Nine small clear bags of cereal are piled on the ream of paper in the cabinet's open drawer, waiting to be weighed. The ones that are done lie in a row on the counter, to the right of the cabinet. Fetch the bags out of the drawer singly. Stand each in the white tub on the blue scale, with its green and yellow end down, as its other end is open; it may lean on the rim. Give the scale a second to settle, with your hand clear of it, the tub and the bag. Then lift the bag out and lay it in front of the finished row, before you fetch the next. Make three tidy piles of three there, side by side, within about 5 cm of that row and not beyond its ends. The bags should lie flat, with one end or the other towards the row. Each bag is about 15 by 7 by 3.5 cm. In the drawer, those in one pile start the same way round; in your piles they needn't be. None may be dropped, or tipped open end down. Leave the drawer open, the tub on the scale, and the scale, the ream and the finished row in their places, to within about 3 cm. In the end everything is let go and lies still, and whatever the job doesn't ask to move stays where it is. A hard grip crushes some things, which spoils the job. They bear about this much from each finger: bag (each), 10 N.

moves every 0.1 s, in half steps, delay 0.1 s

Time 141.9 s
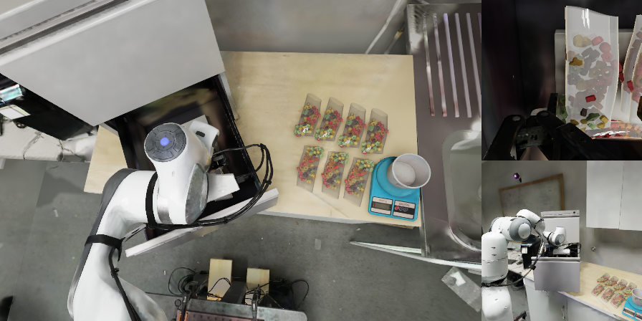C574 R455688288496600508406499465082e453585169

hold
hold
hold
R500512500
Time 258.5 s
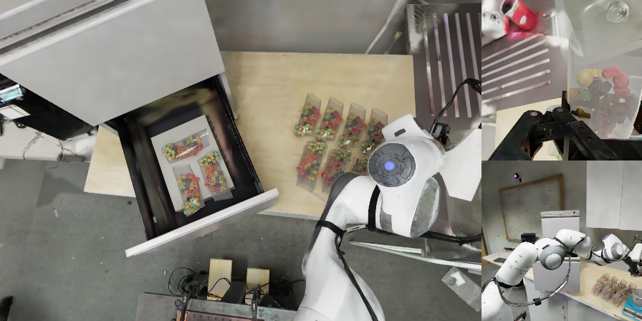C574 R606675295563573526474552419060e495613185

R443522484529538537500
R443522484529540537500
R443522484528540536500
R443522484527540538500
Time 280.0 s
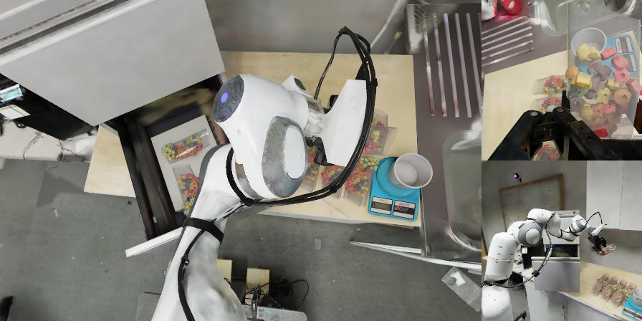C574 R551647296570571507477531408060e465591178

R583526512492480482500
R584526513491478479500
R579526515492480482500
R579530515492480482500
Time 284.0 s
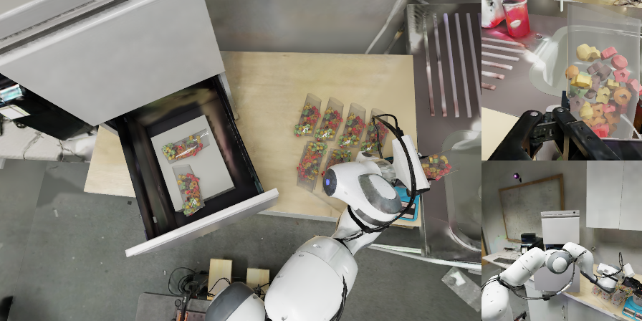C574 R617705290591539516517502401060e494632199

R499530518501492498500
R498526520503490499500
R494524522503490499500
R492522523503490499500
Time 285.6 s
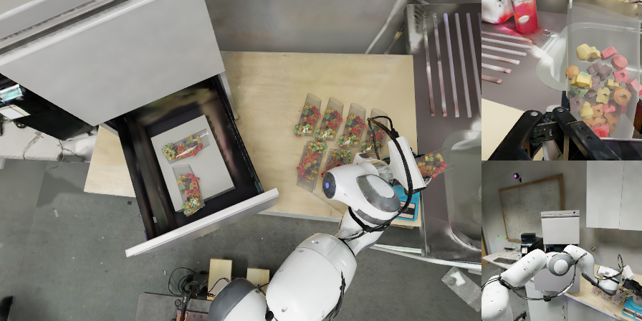C574 R618709293590538521521503402060e495635200

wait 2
R499500497500502500527
R497500496500502500527
R497500496500502500525
R497500496500502500515
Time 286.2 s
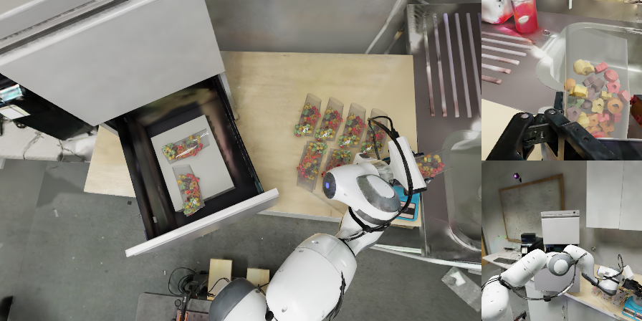C574 R618709293590538521521503402081e495635200

R497500498500502500506
hold
R491496495
R483492493
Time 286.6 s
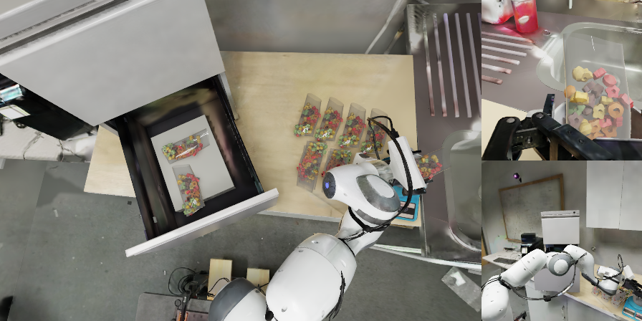C574 R617709293590538521521503402088e495635200

R474486490
R465478485
R460472482
R457470478
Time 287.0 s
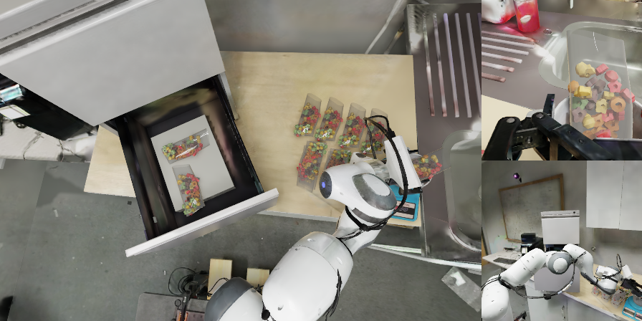C574 R614708293590538521521503402088e493632200

R460472477
R459466475495500509500
R457460474491500516500
R467466477492500514500
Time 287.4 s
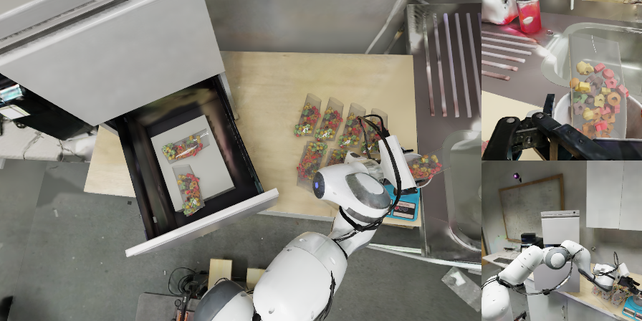C574 R610704292590539520521503402088e490627200

R473478483493498512500
R480492486493498508500
R484502488493498508500
R486506492493498508500
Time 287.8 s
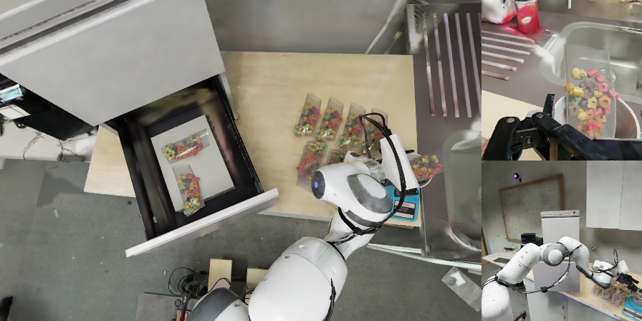C574 R608701290589541520521502402088e488622198

R488502493496498507500
R491498495497498505500
R496496495
R500498496
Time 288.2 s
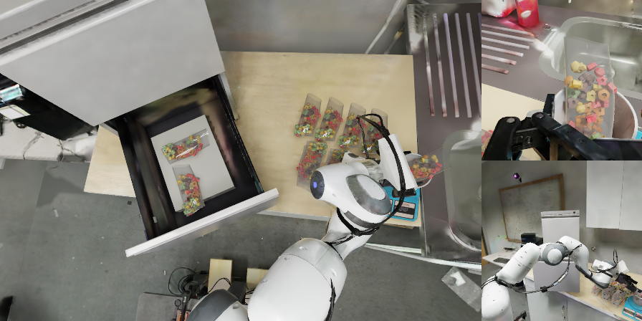C574 R606701290588544520521501402088e488621197

hold
hold
hold
hold
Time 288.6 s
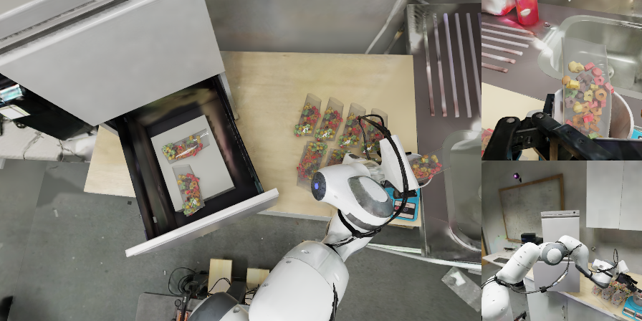C574 R606701289587545520521501402088e488620197

hold
hold
hold
hold
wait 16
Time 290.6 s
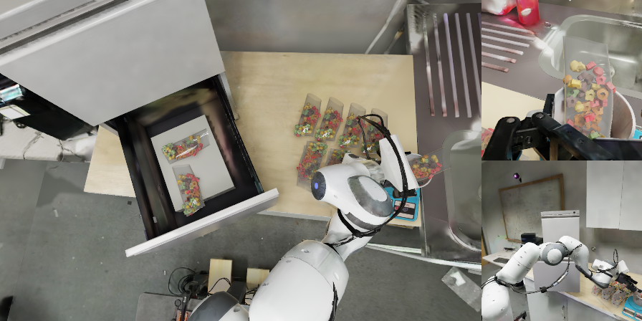C574 R606701290587544520522501402088e489621197

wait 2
R510500503498498503500
R519504506495494509500
R527506509493490512500
R533508511492486514500
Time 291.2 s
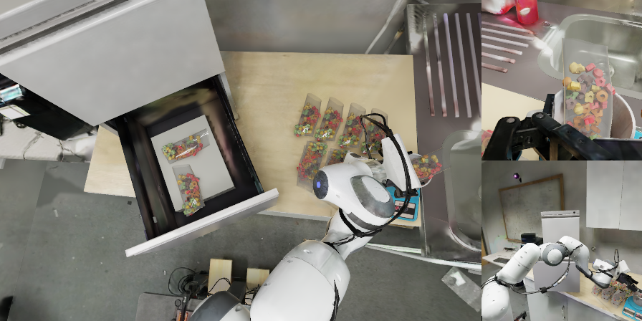C574 R608701290586547519522500402088e490622196

R541518514494488510500
R545526518496490507500
R543530522498492503500
R539532524499494502500
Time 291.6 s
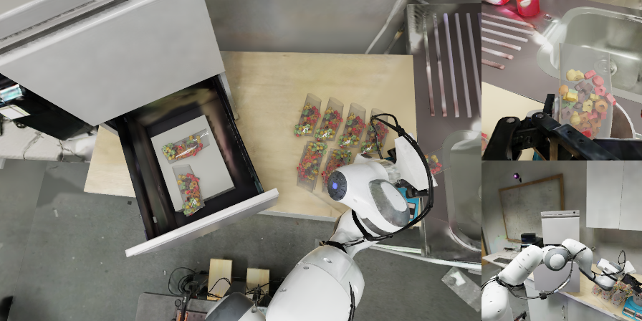C574 R614704290584551521525499403088e495627195

R534528526499494502500
R522518522499494502500
R519512520
R518508517
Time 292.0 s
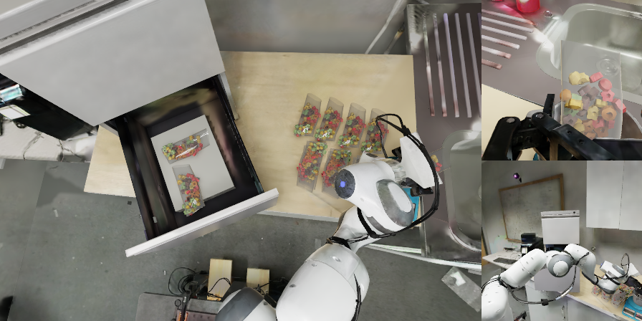C574 R618707292583551521525499403088e498633196

R517508514
R518508513
R518510513
R518510513
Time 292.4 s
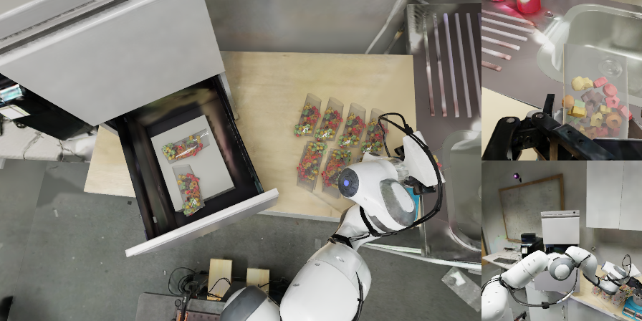C574 R621708293583551522526499403088e500637196

R513508510
R507506508
R503502506
R501500507
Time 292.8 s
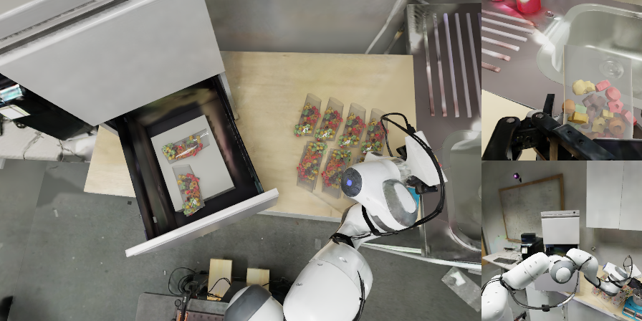C574 R622710294583551522526499403088e501639196

R502500505
R500500504
hold
R499502502499498502472
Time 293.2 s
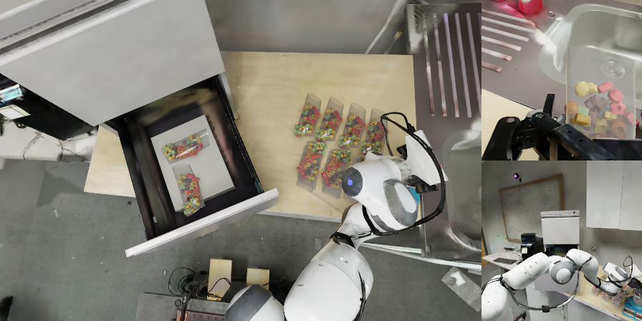C574 R622709294583551522527499404088e502640196

R499502502500498500472
R497502501500500500474
R497502501500500500485
R497500501500500500494
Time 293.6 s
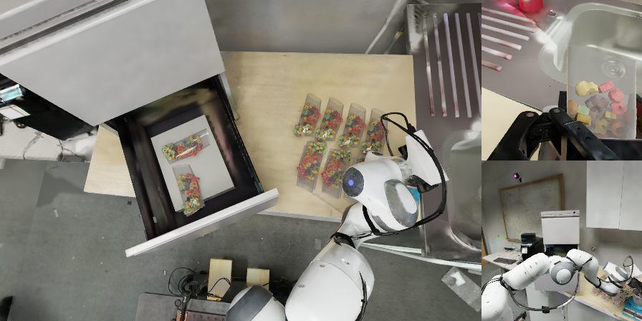C574 R622710294583552523527499404059e502640196

hold
R497490501
R497480501
R500450500
R503422499
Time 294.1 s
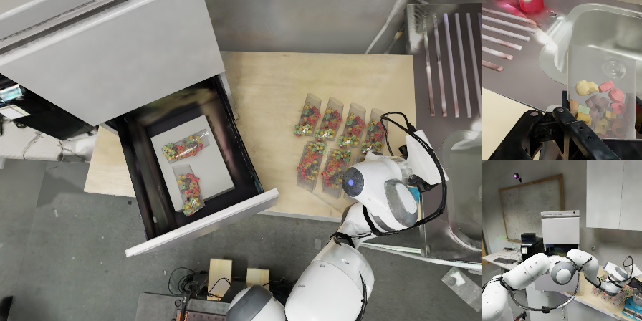C574 R622708295583551523527499404060e502639195

R504386497
R507358492
R504390489
R497434485
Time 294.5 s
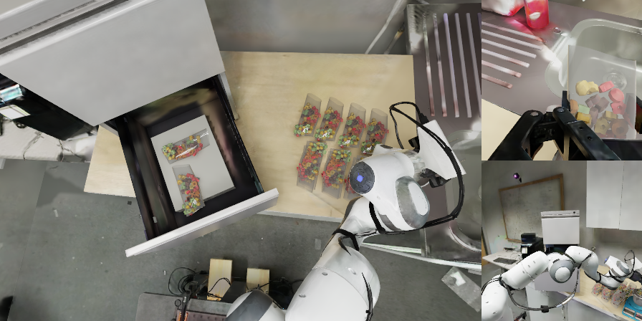C574 R624691297583550525529501404060e502635194

R493478484
R489506482495504504500
R489510482495504504500
R491506483495504504500
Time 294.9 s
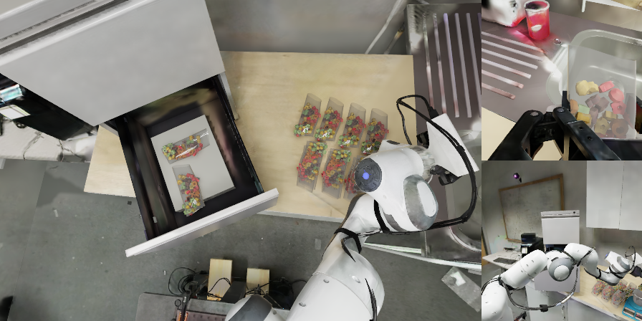C574 R625688296583550525529500404060e501632193

R492500486
R492494489
R495492493
R497494494
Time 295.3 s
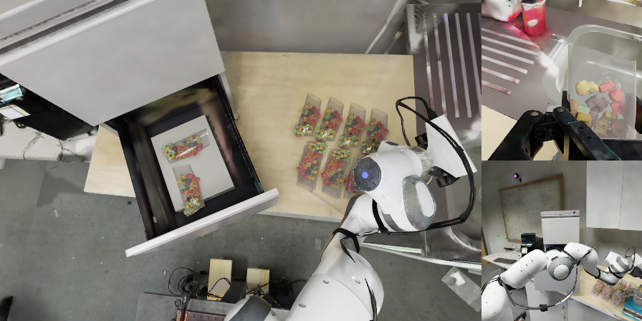C574 R624689295583552523527499404060e501631192

hold
hold
hold
R503502502
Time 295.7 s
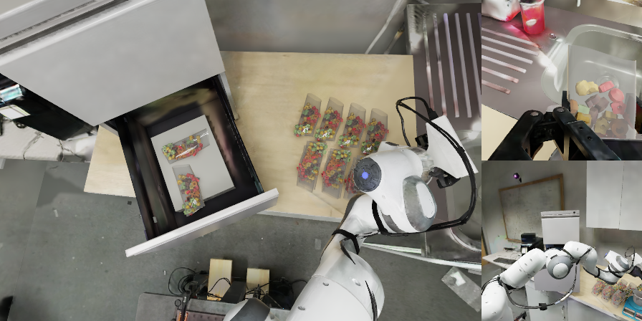C574 R623688294582552523527499404060e500630192

R503500502
R503500502
R503500504
R503500504
R503500504
R503500504
R503500504
R503500504
R503500504
R503500504
R503500504
R495464502503502499500
R486430497505504498500
R453410485511510501500
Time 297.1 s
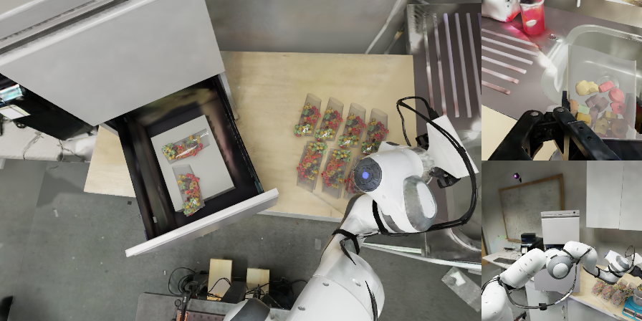C574 R623686295583551523527500404060e499627192

R423402473516516504500
R396426460520522509500
R384448449520524514500
R392470439518524513500
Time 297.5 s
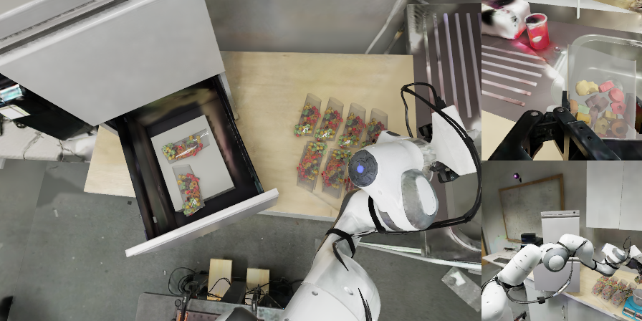C574 R614672296583551523520510403060e494618190

R395480434519524515500
R395482429521526516500
R402482433519526515500
R397482435520528521500
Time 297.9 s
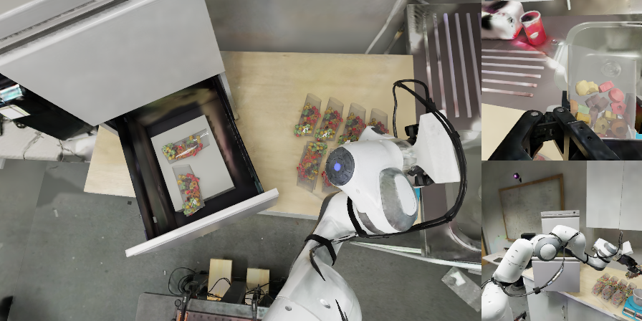C574 R601669291582555520509521403060e486606186

R393482437523530524500
R407486445519526522500
R406488447522530526500
R404492450524532530500
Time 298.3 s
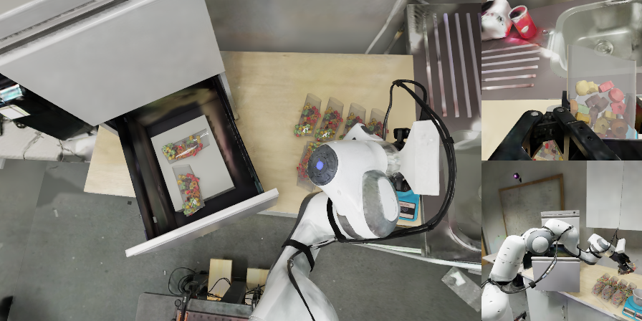C574 R589666287577562516494531405060e479599181

R403494452527536534500
R404494458526538535500
R411496462526538535500
R417500467526540535500
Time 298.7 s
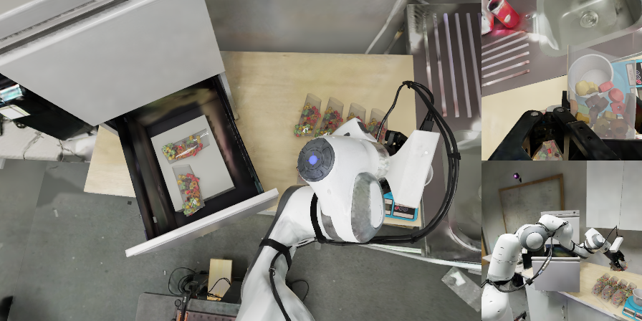C574 R577666285567573513472540413060e475594177

R426504472523540536500
R431508475522540535500
R440510480522542535500
R446508486520544534500
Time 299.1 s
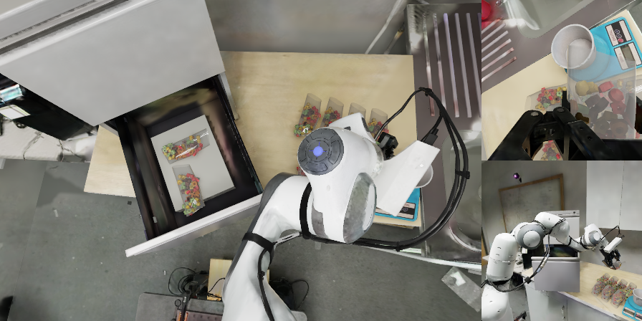C574 R567667283553584511449542425060e472592175

R454508492520544534500
R457508499518544533500
R463512504515546534500
R469516510515548534500
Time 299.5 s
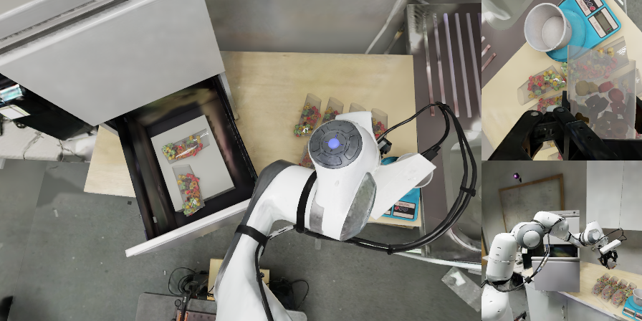C574 R558669283539592509428536441060e472592176

R472522517513548535500
R477526521511548534500
R479530525509550533500
R479532529507550532500
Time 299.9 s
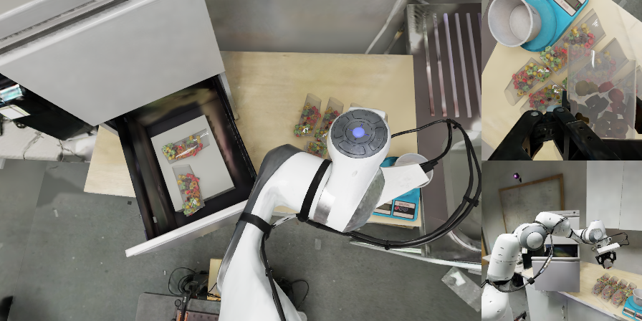C574 R552673286523597509411524461060e475595179

R478534531506552531500
R480536532504552530500
R479540534501554531500
R479542537499554530500
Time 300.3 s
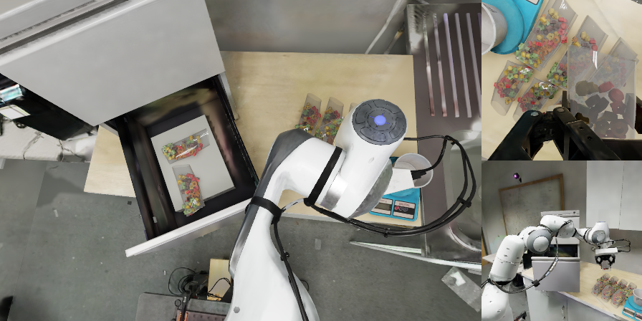C574 R547678290508599508402509483060e478600184

R478546538498554529500
R479548541494556527500
R476560542491554525500
R474570543489554524500
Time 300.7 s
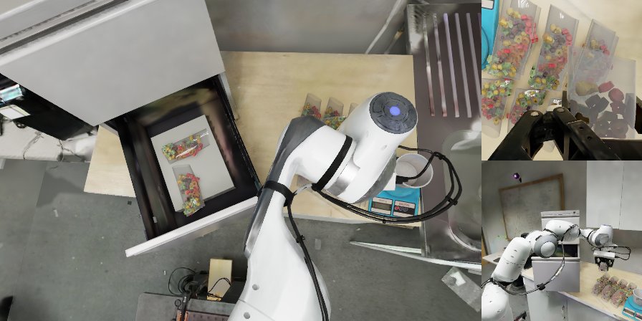C574 R542686296494600507401493508060e482607190

R484556532491542516500
R489564519492530509500
R490570506493522505500
R490570497494520503500
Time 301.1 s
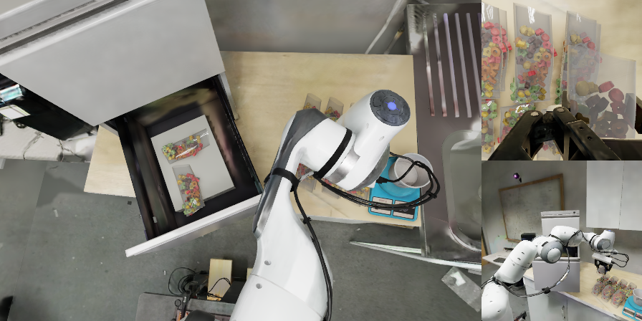C574 R538696300486599505404485523060e485614195

R489576487496516500500
R489578475497512496500
R488570468497510496500
R487558465497508496500
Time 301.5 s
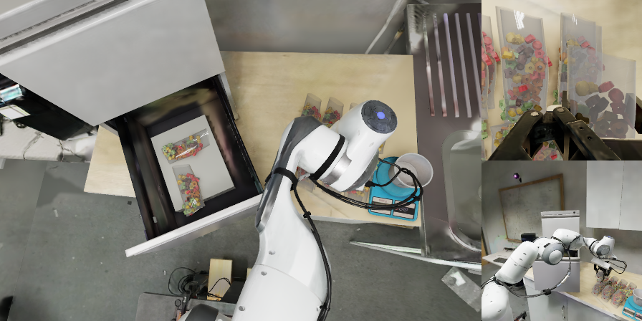C574 R536708299485599505405484526060e485616196

R489544466497508496500
R491532467497508496500
R493524468497506496500
R496512470498506495500
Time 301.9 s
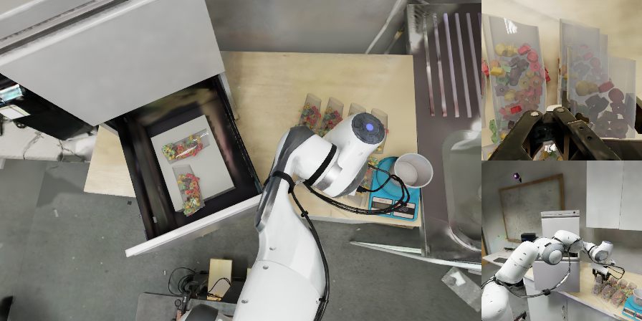C574 R534716298484599505405484527060e485616196

R497508473498506495500
R498508476498506495500
R498508476497506496500
R498512478497506496500
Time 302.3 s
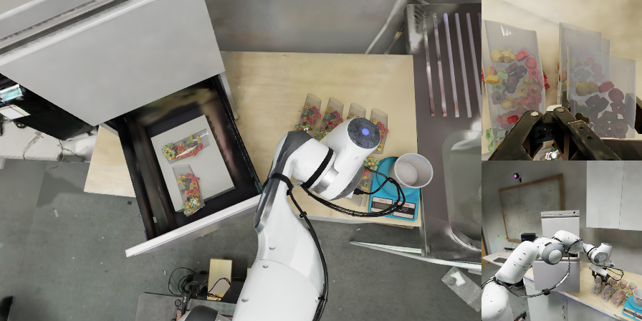C574 R534718297485599505405484527060e485616195

R498512478497506496500
R499508481497506496500
R501504482498506495500
R503500483498506495500
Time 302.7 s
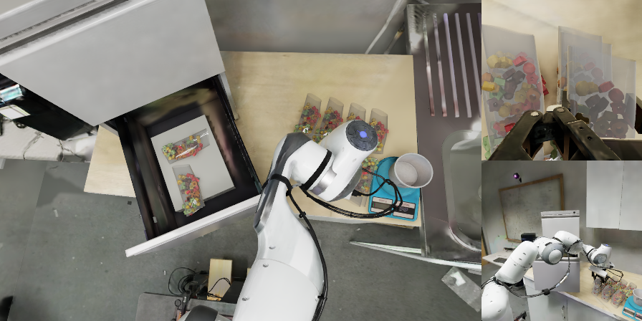C574 R533720296484599505405484527060e485616195

R503498483498506495500
R503498483497504496500
R503496483497504496500
R502496485497504496500
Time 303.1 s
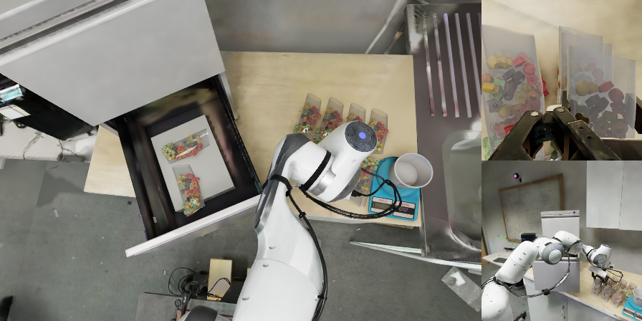C574 R533720296485599505405484528060e485615195

R502496488497504496500
R500496491
R500498496
hold
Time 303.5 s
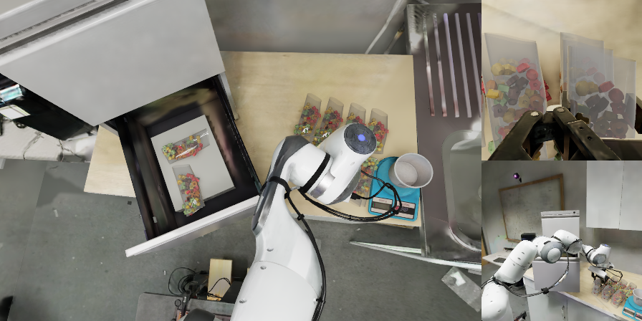C574 R533719294486599504406485530060e484614194

hold
R503504502
R503502502
R503502502
R503502502
R503502502
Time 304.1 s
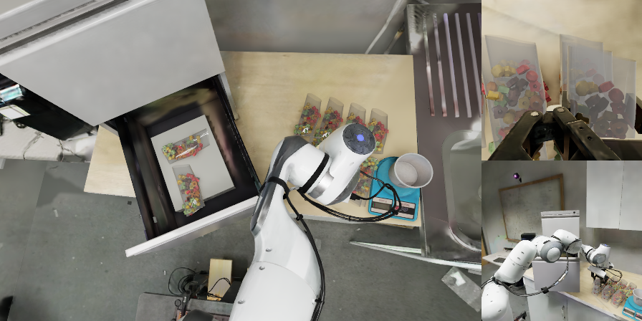C574 R533719294486599504406486530060e484613194

R503502504
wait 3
R501502503
R501502503
R501502503
R501502503
R501502503
R501502503500500500515
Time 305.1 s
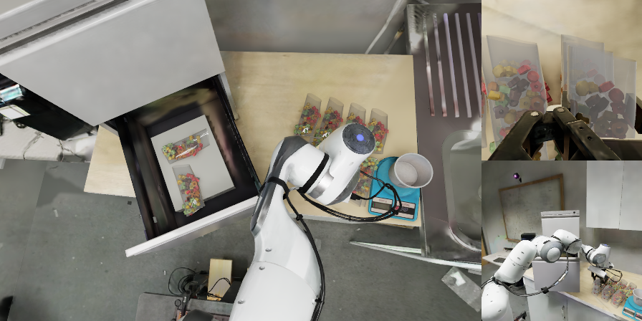C574 R533720294487599504406486530060e484613194

R501500503500500500515
R501500503500500500513
hold
hold
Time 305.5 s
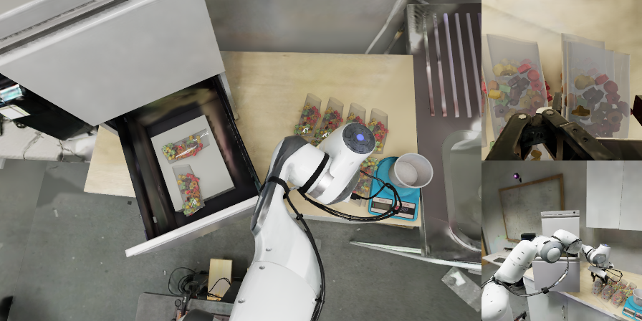C574 R534720294487599504406486530075e484614195

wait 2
R501476498
R504454497
R498422495498498499500
R492398489
R477370485494494499507
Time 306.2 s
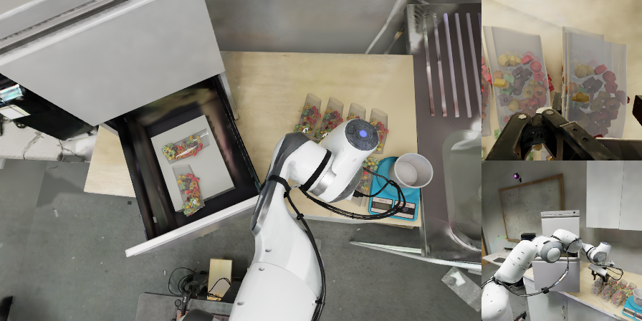C574 R535713296488599505405487529075e483612194

R464354482492492498507
R448346482490488497505
R436344483490486494500
R426350481488484493500
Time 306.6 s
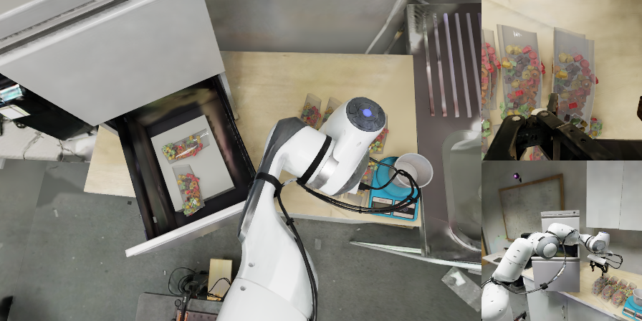C574 R530691296490599501404490525082e479607191

R420356478488482493500
R414368477487482495500
R411380475487482495500
R405400474487480495500
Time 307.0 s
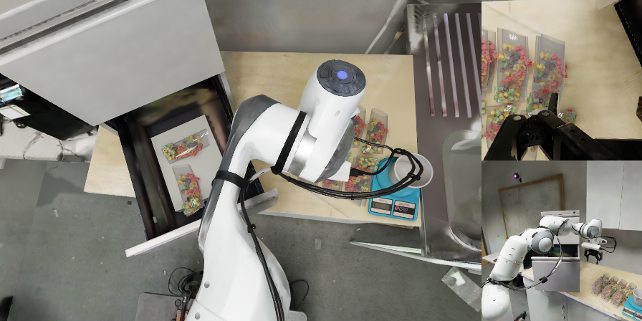C574 R517671295494600495401495516081e472601189

R398416473487480495500
R398440470486480497500
R400456466486480497500
R415470468486484497500
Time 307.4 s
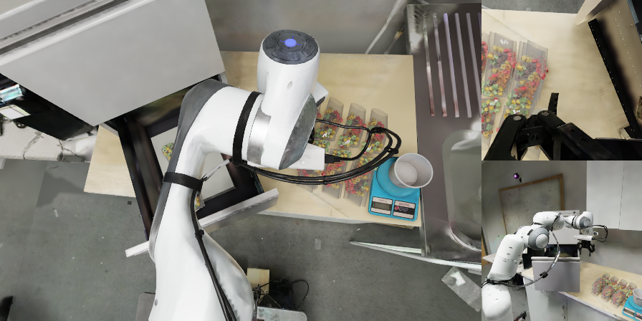C574 R502660294498599489400499506081e466598188

R417482465486484497500
R413490463486484497500
R419494461488484498500
R413502458488484498500
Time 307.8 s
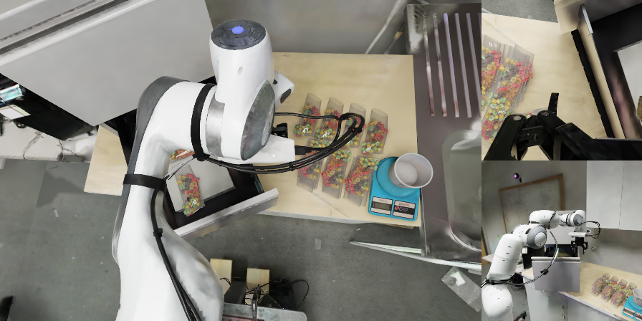C574 R490658292501599484400501498081e462597188

R411506454488484498500
R418508454488484498500
R417516451486484497500
R417522451486484497500
